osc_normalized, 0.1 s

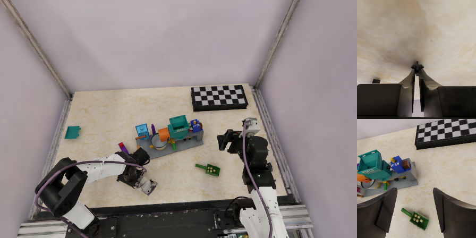R 282 -271 226, 94 20 -29, 11 -95 -30, 70. L 209 187 13, 5 10 -99, -87 49 1, 9. Camera -131 -43 983, 56 -3 -83, -6 -100 0

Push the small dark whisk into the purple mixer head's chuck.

[0.000, 0.000, 0.000, 0.000, 0.000, 0.000, -0.57, 0.002, 0.001, -0.002, 0.004, -0.002, 0.006, 0.24]
